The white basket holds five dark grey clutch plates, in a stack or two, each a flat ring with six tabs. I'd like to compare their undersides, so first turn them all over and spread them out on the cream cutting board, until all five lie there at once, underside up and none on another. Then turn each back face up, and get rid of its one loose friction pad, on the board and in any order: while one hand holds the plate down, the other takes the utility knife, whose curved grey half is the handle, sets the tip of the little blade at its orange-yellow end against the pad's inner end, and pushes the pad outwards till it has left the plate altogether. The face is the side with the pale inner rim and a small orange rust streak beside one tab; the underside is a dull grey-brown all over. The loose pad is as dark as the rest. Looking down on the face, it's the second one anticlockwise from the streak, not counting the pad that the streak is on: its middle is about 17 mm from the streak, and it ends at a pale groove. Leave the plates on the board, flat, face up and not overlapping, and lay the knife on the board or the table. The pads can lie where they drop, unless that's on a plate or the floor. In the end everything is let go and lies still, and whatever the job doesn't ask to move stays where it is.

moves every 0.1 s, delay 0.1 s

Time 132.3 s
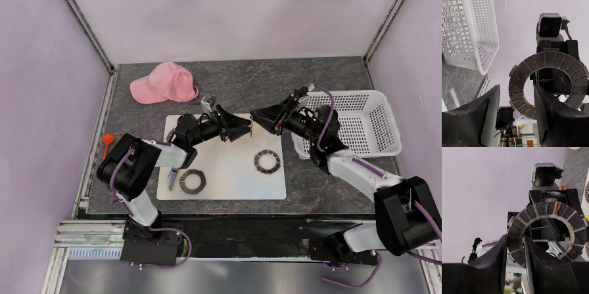C563 R512665363419498558503600507020 L510684364592497540500400493040

hold
R504501498499500500490 L493502500500499501500
R509503497498500499490 L486503501501499502500
R509516495495502493490 L476511504503496508500
R507528492492504487490 L469522504504494514500
R505552488486507474490 L460543503505492527500
R503574486481510464490 L455560501505491537500
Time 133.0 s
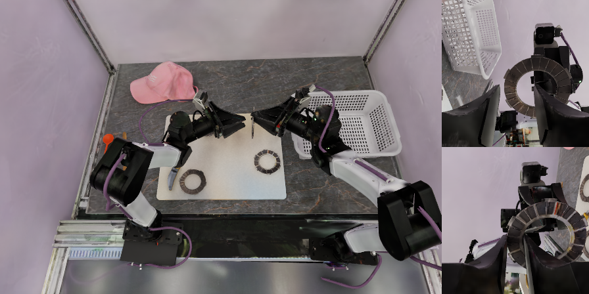C563 R513666362420504560509600505020 L503682366589499545505401488040

R500588479480509452490 L448573499505493547500
R500591475480506445490 L444582495505494554500
R505581475485502441490 L440585491504498558500
R511574476489498438490 L437581489504502561500
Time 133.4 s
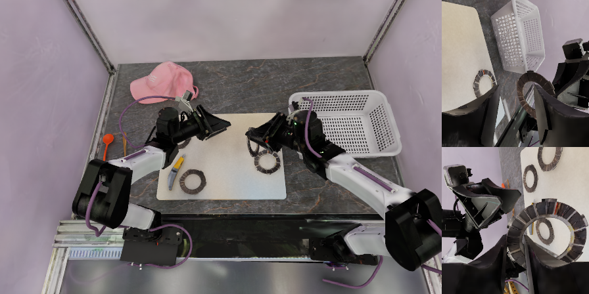C563 R508688355435548559552585488020 L487696368577530556548415480040

R511568478491494440490 L438564492505506557500
R509560478493491443490 L440549495505510553500
R505549481496488448490 L443539497504513550500
R502540483498486451490 L445533498502516548500
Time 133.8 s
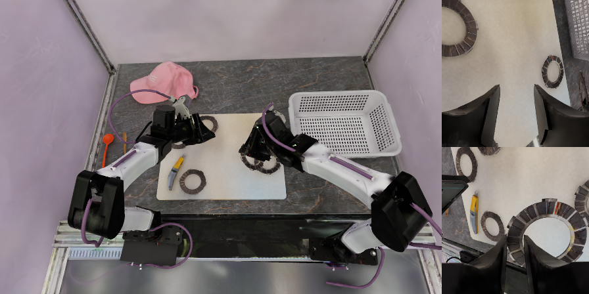C563 R503703349462577551588548493020 L472707369557559557581449471040

R493534488501485458490 L449530501500517545500
R485530493503485463490 L451531504497518543500
R481531495503487471490 L458532510496516537500
R480533496503489477490 L464529515497514532500
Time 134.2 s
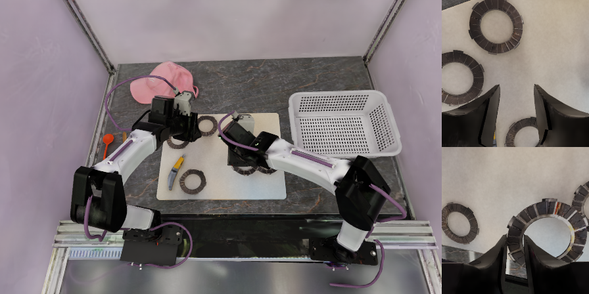C563 R494710346478584549598520509020 L462709373542573554589480458040

R486535497502493483490 L472530515497511524500
R489534498501495488490 L478532514496509519500
R502532497499498489490 L485535510496506513500
R510529496498500490490 L490535507496504509500
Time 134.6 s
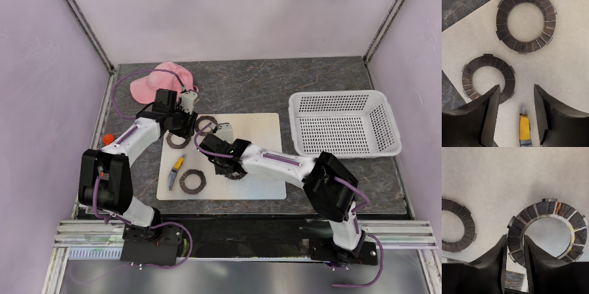C563 R487721344485586548598506519020 L456715378530581550586499449040

R511519498499501492490 L492536497494502506500
R510513499500501494490 L492538490492501504500
R510510499500501494490 L492533487492501504500
R510510499500501495490 L492530486492501503500
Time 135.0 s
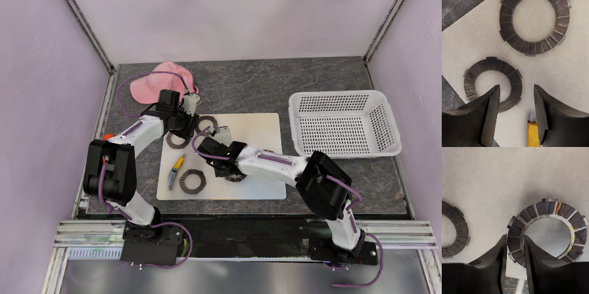C563 R487724344488587547598504519020 L454721380528583548585502447040

R510510498500501495490 L493524488493501503500
R510510498500500495490 L494521490494500502500
R509510498499500495490 L494521489494500502500
R508510497499500495490 L494521489494500502500
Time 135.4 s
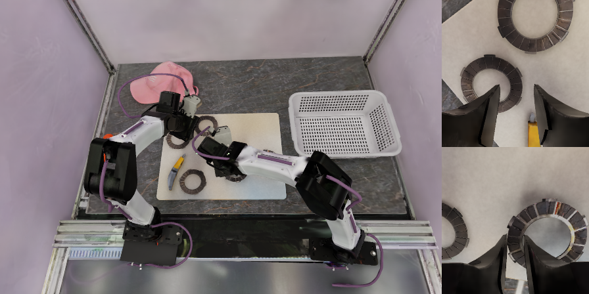C563 R487725344489587548598502519020 L454722379527584546585502447040

R506508497499500496490 L495519490494500502500
R505504498 L497512494496500502500
R504501498 L499504498
R503500498
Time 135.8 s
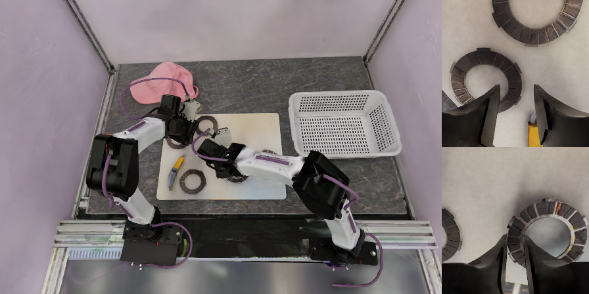C563 R488727344491587548598500519020 L453728377526587542585501447040

R503500498
R503500499
R502499499
hold
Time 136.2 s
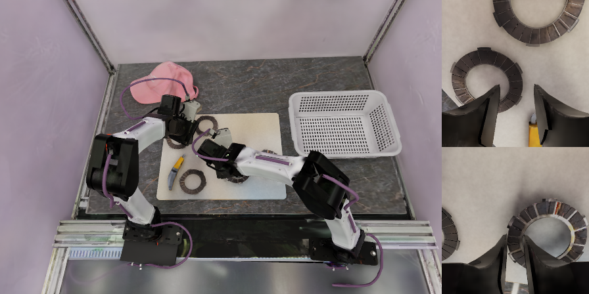C563 R489727343492588547598499519020 L452728377525587542585501447040

hold
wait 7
R500501501501501501490 L500502500
R500504501501503501490 L499504500500501499500
R500507501501503501490 L499507500
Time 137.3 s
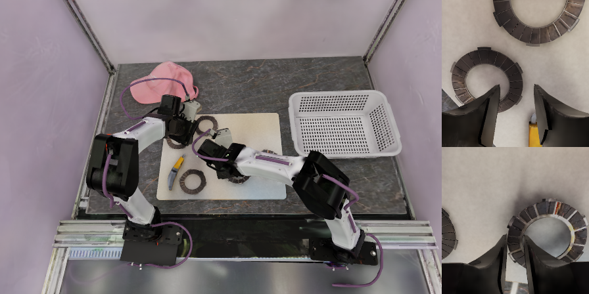C563 R490727343493588547598498519020 L452728376525587542585501447040

R498507502502503501490 L499510501
R497507502502503502490 L499509502
R495508503502503502490 L500508505
R495507503502503503490 L500508505
